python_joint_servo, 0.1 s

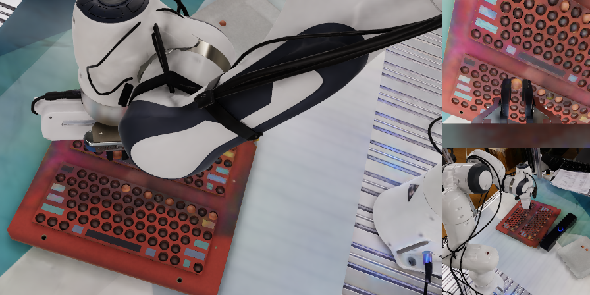R joints 27 19 -14 -127 9 146 113, 545 124 94, 2 2 -100, -88 -47 -3, 15. Camera 385 415 733, 1 -50 -87, -93 -31 18
arm.servo_j([0.473, 0.331, -0.246, -2.213, 0.149, 2.548, 1.972])
arm.gripper.move(0.015)

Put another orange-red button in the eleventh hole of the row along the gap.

arm.servo_j([0.491, 0.415, -0.232, -2.144, 0.159, 2.534, 2.028])
arm.gripper.move(0.009)
